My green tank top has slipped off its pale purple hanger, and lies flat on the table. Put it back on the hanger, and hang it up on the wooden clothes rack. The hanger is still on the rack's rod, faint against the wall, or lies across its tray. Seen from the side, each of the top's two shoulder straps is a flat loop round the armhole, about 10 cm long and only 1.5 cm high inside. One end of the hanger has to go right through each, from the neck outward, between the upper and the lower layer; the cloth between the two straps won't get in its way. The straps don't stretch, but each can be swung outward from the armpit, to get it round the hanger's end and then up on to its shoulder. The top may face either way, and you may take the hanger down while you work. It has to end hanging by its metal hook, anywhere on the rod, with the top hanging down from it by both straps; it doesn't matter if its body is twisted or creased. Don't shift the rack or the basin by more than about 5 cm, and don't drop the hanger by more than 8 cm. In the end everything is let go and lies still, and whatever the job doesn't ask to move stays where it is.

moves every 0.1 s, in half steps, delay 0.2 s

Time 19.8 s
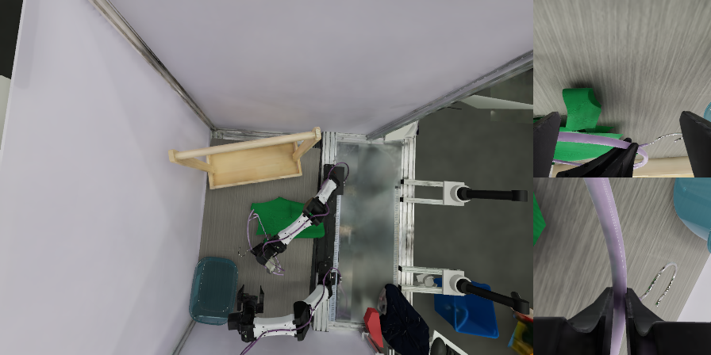C587 R480796157455572446432434468010 L479786113502599513400502505088

R491550489504504498490
R493552490504504498490
R493550492504504498490 L500500496
R496546496504504496490 L500500496
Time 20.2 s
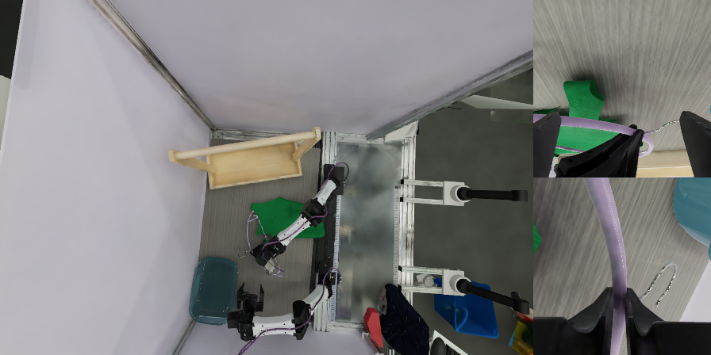C587 R479798155455571446432433469010 L479786115504599516400503507088

R496540498504504496490 L500500496
R496536500504504496490 L500500496
R498538502504504496490 L500500496
R500542504506504496490
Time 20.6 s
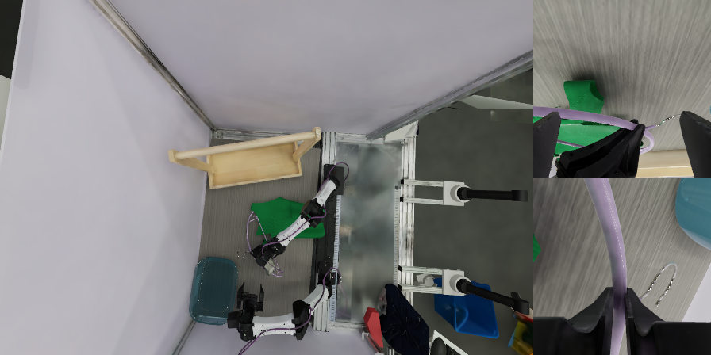C587 R478799154454571446433433469010 L479786115504599516400503507088

R500542504506504496490
R500532504
R500512500
R500494498
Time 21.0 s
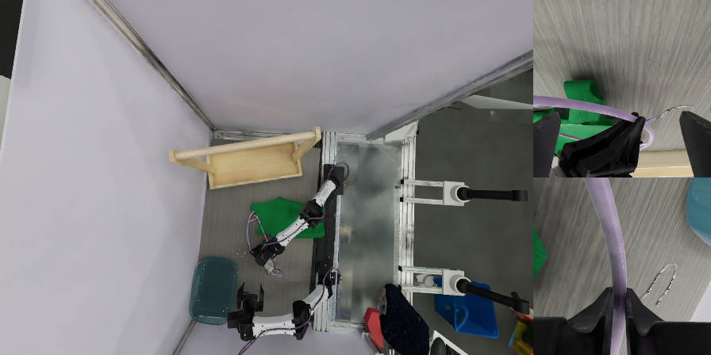C587 R478803154455573448431435469010 L479786115504599516400503507088

R500486498
R500488498
R498488498
R498488498
R498488498
R498488498
R498488498
R498488500
R498488498
R498490498
R498490498
R500490500
R500492500
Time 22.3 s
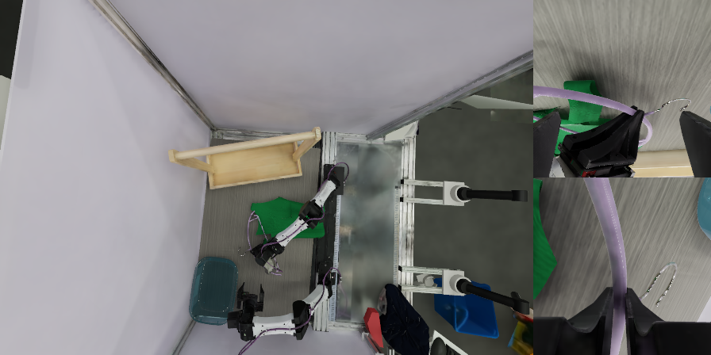C587 R478805154455573449430435469010 L479786115504599516400503507088

R500492500
R500492500
R500494500
R514496497498492502490
R526500494496488502490
R532502494496486502490
R535506491496482500490
R533510487496482500490
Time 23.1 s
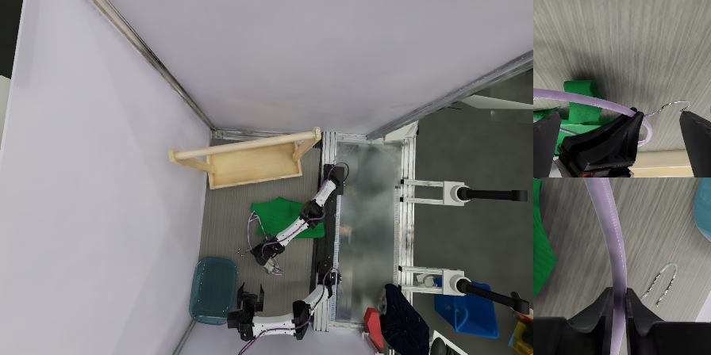C587 R479804155455572448431434469010 L479786115504599516400503507088

R533514489498482500490
R532518494500484500490
R530518498500486500490
R526518502500488500490
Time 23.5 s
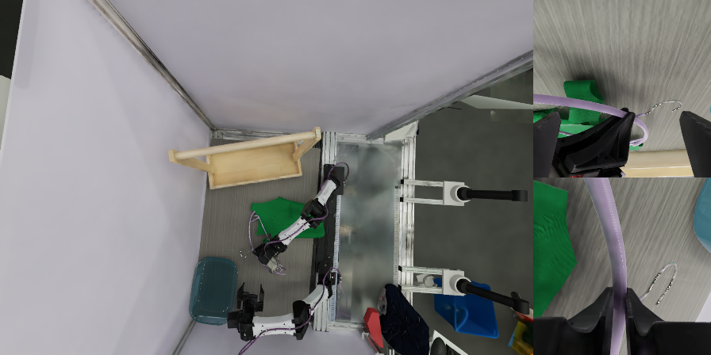C587 R482804154457571444433433467010 L479786115504599516400503507088

R522516504500488500490
R518512503500490500490
R514510501500492500490
R512510501502494498490
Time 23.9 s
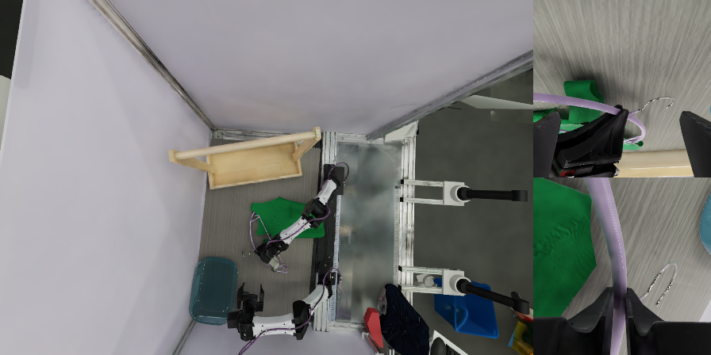C587 R485806154458570443435433465010 L479786115504599516400503507088

R512512503502494498490
R512514503502494498490
R512512503502494498490
R508510503
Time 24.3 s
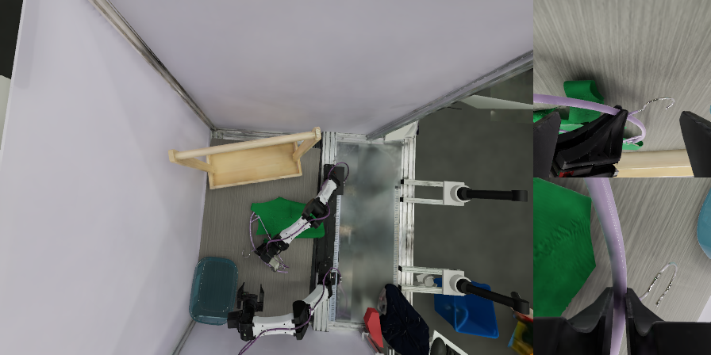C587 R485805154458570442436432465010 L479786115504599516400503507088

R504504500
hold
hold
hold
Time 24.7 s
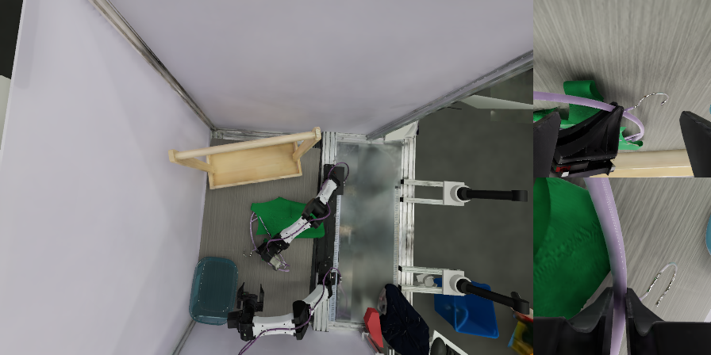C587 R487807154460571441436433463010 L479786115503599516400502507088

hold
hold
hold
hold
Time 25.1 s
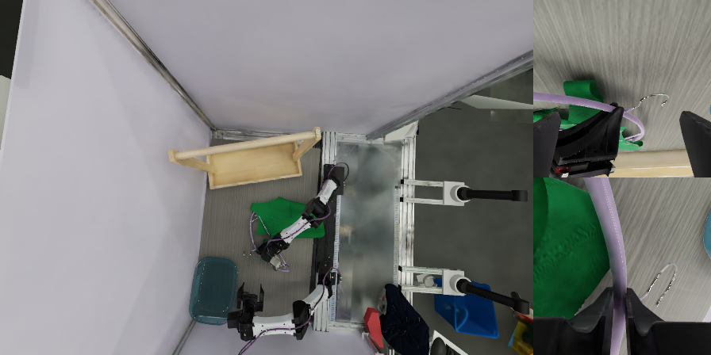C587 R487807154460570441436433463010 L479786115503599516400502507088

R501502508
R501502512500500498490
R503504520
R502500524
R502500526
R498498526
R494498525
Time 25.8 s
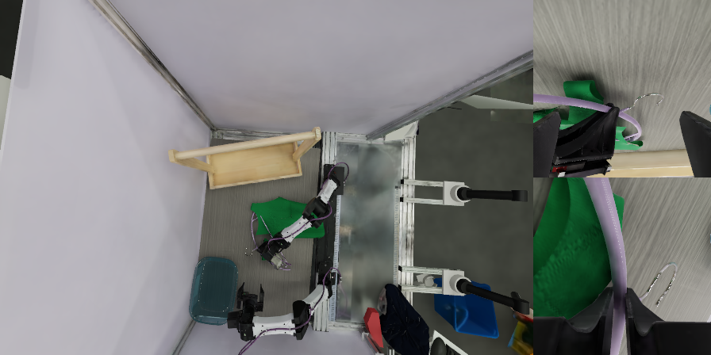C587 R489807156462571441435434462010 L479786115503599516400502507088

R494498525
R496500522
R498502522
R497502518
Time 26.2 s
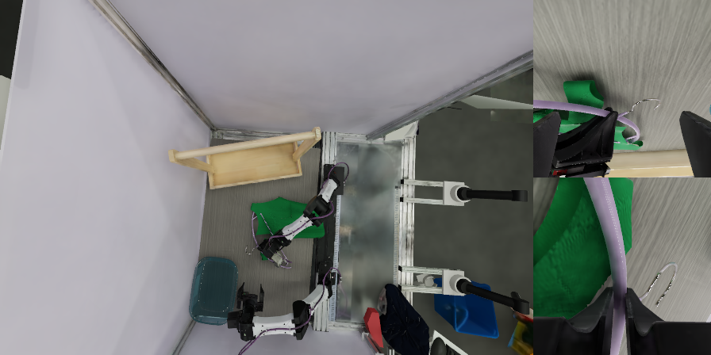C587 R490807159461571441436433462010 L479786115503599516400502507088

R495502514
R493504511
R493504509
R492504507
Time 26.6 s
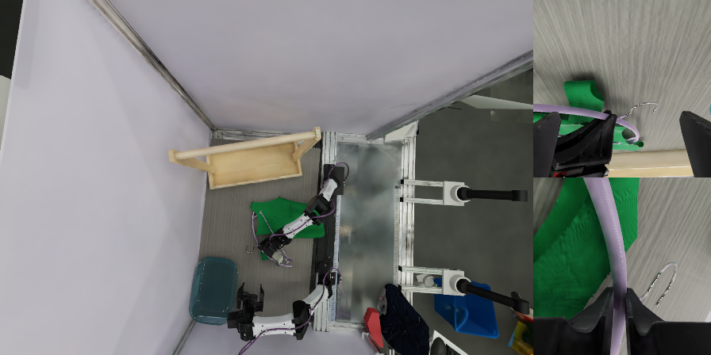C587 R490806161461570440436433462010 L479786115503599516400502507088

R493506509
R494506506
R496506504
R498504502
R502504500
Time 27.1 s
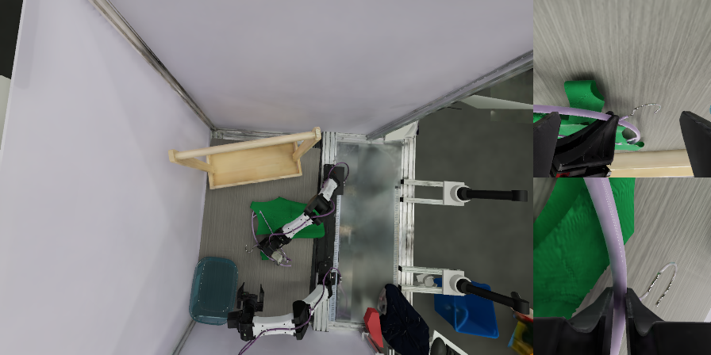C587 R489806161461570441436433463010 L479786115504599516400502507088

R502504500
R502504500
R502504500
R502504500
R502504500
R502504500
R500504500
R500504500
hold
R500504500
R500504500
R500504500
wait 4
R492508505502504500490
R485512509502508500490
R475514514502512502490
R467518519504518504490
R456520523504524504490
R448522526506528504490
R442520528506532504490
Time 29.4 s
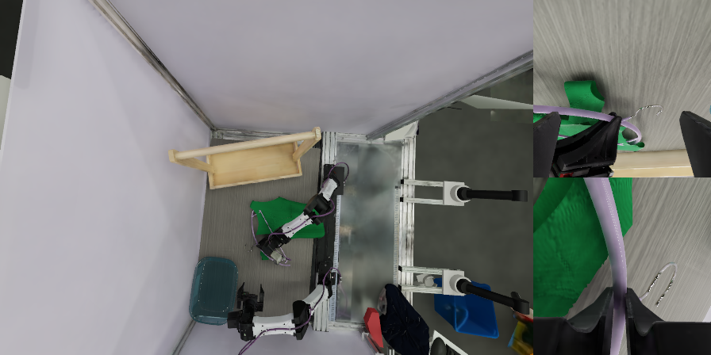C587 R488807163459570442435433464010 L479786115504599516400502507088

R438518533506534506490
R447516538506532504490
R455516542506530502490
R463516539506528500490
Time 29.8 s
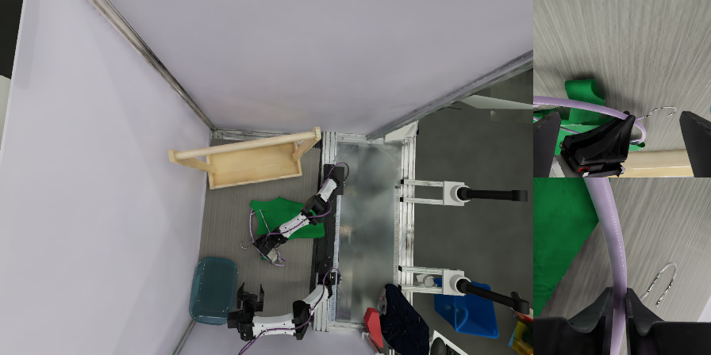C587 R481808165452570447434432469010 L479786115504599516400502507088

R472514528504522500490
R476514524504518500490
R480516524504516500490
R480516524504516500490
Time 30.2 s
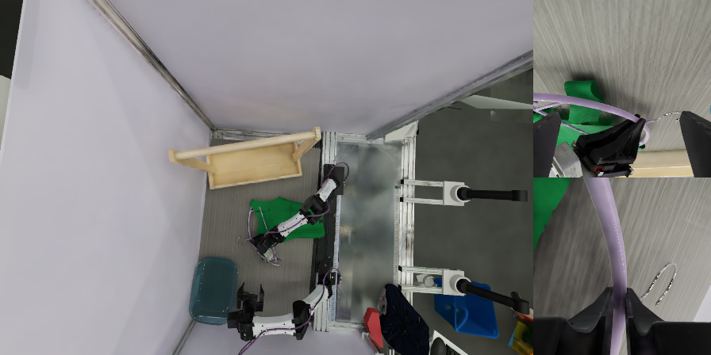C587 R477808169447570452432431474010 L479786115504599516400502507088

R478516526504518500490
R476518528504518498490
R478518526504518498490
R481516519502516498490
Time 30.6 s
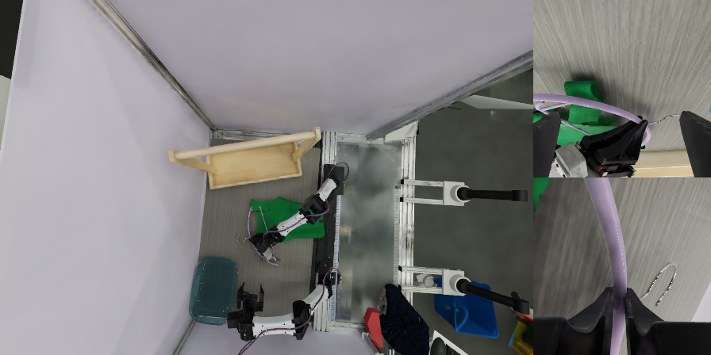C587 R476808171446570454432431475010 L479786115504599516400502507088

R487516517502514500490
R491516513502512498490
R491516511504510500490
R491516511504510498490
